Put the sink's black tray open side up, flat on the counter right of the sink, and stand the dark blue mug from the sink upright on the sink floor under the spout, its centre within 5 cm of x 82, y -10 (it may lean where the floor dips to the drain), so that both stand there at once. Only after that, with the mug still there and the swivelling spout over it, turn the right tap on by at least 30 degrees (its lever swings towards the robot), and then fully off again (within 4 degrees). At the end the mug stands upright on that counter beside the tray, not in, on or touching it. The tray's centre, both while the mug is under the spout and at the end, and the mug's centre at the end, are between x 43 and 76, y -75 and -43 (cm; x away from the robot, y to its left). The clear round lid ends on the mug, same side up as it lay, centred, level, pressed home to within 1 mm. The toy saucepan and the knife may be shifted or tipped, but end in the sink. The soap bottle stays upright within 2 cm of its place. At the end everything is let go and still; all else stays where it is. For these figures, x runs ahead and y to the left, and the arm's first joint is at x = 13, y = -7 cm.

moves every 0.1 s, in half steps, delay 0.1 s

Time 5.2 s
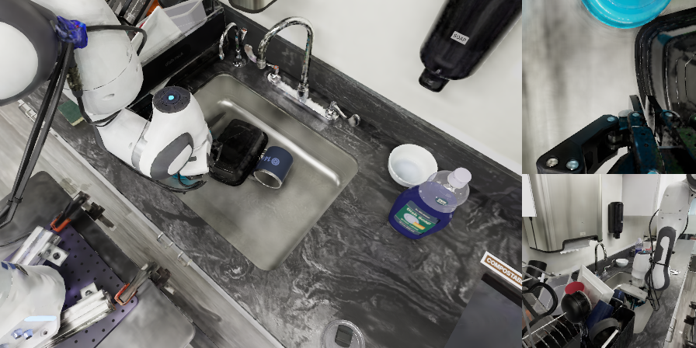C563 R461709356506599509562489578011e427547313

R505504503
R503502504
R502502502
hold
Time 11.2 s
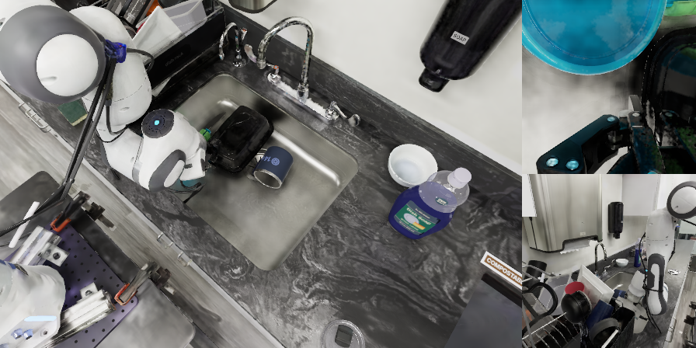C563 R461723371521594526558466574011e425567328

R521376529518500483500
R523380533518500483500
R528384536518500483500
R530392540518500483500
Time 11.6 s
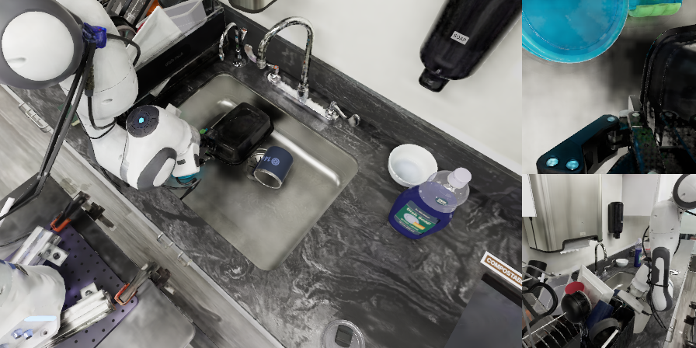C563 R462711372527591533555458572011e422559326

R531400542516500485500
R530416540513500490500
R528430538511502492500
R526440537509502495500
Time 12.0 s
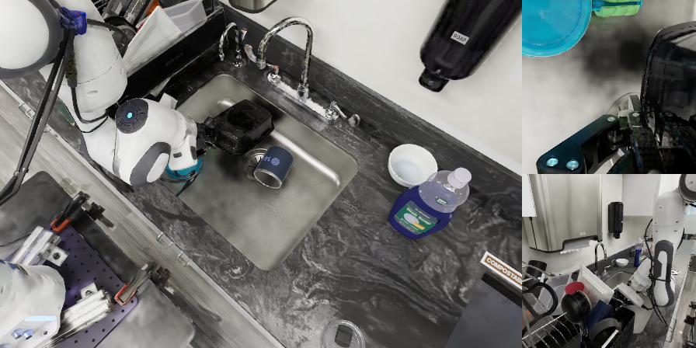C563 R465701375532587539553450569011e419554324

R524448535507502495500
R523454533506502497500
R523454533506502497500
R526450537508504497500
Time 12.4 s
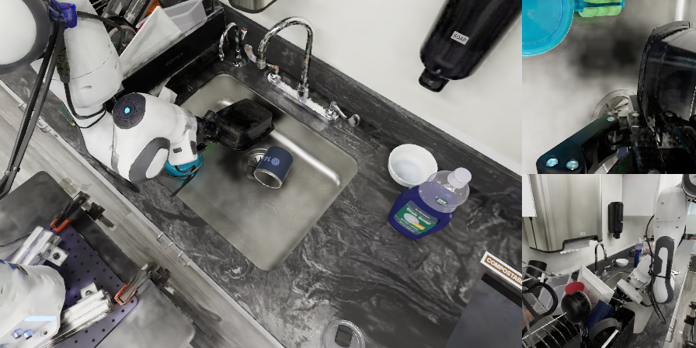C563 R466696377533585540552448567011e418551323

R528446540508504497500
R525450535506504497500
R513462522
R506480511
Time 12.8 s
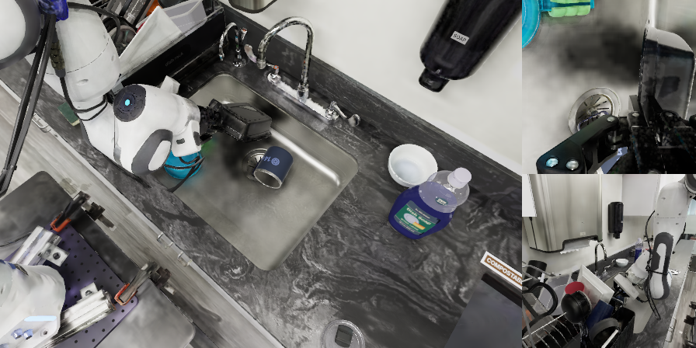C563 R470689382536582544551443564011e418549322

R498494502
R491504495495500505488
R489508492493500505488
R488508490493500505491
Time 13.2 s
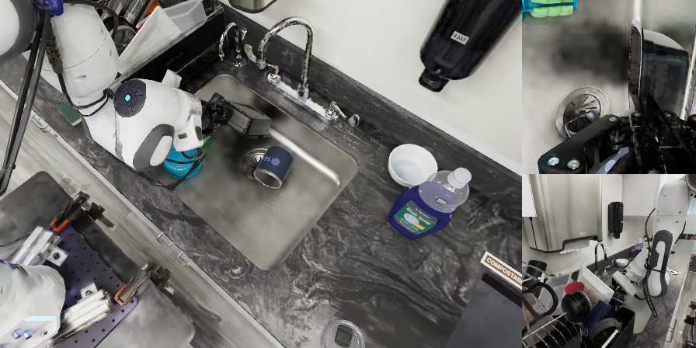C563 R472686384538580546550440562006e417548321

R486516488493500507500
R486516486493500507500
R486516486493500507500
R486516488493500507496
R486516488493500507496
R486516488493500505496
R486516488493500505496
R482488474487500510496
R476462461484502515496
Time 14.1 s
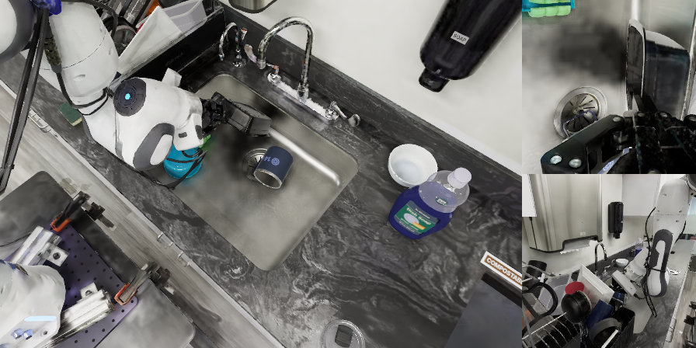C563 R472686385538580546551441563003e417546320

R472434450480502517496
R468410438481502519496
R469418444488502514496
R470440452493500509496
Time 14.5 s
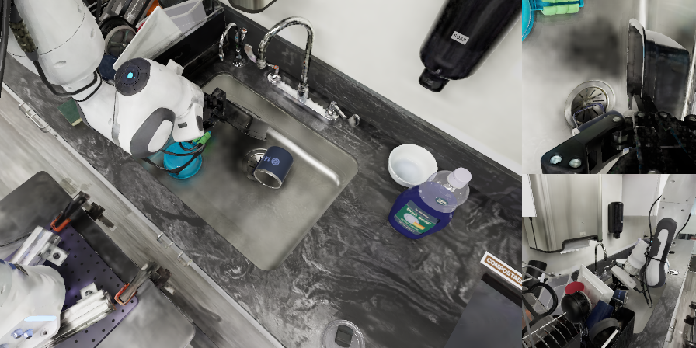C563 R472682382534586539555448566003e414540316

R470466462495498507496
R469488470497496505496
R474496476497496505496
R477494481
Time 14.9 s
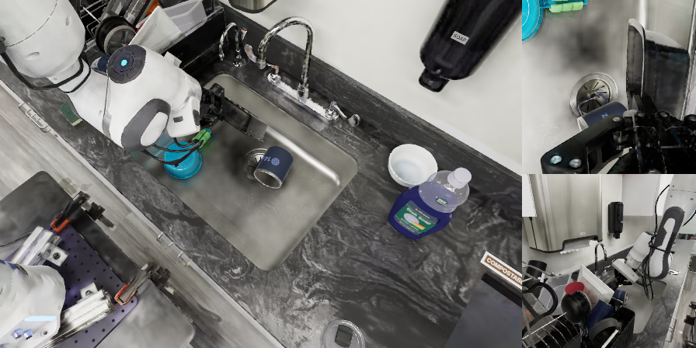C563 R471675379532587537557452567003e411533309

R483490484
R490488489
R495490495
R498494498
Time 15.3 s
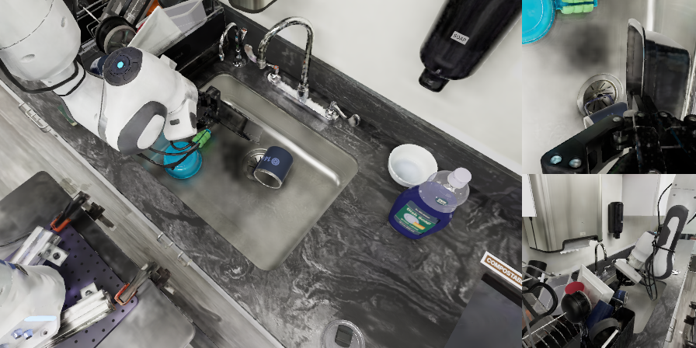C563 R468674376530588536556453568003e411532308

hold
R501502504
R501504504
R501504504
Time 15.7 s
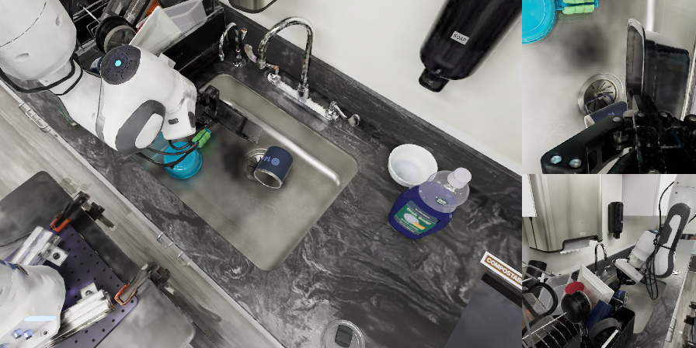C563 R468673376530588536556453568003e410531306

R503504504
R503504504
R503504504
R503504504
R503504504
R500474490488492502496
R498444476474482504496
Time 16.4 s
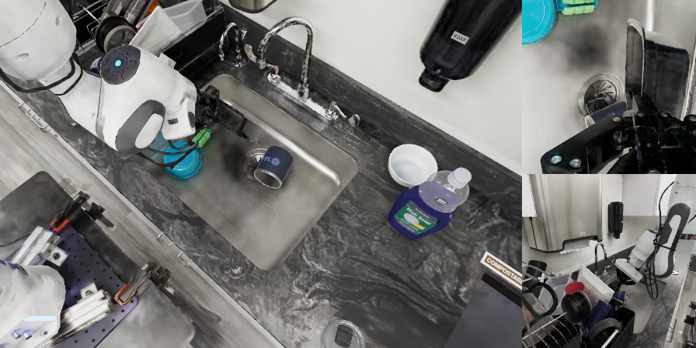C563 R468674376529589536557454568003e410530306

R503412465464474505496
R508384456460470504496
R514378447458468502496
R519386438456468503496
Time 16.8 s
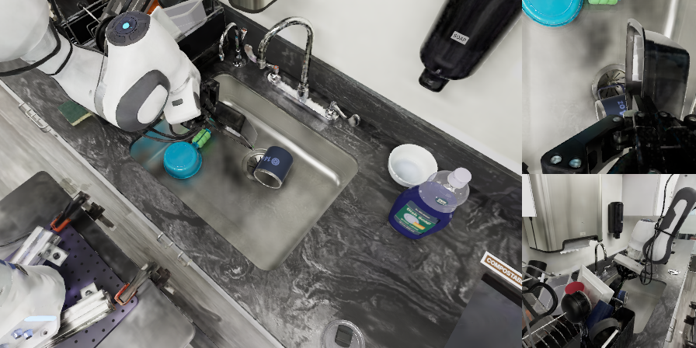C563 R468665372522595522551469580003e405524298

R526402433456468501496
R533414436454468501496
R541430439456468501496
R550440442458470500496
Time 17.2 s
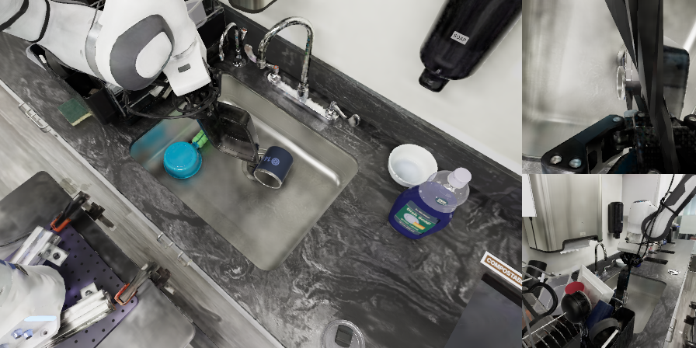C563 R472650360520598501539491591003e398519288

R540458459468476501496
R547466461470476501496
R552472456468474501496
R549478462472478502496
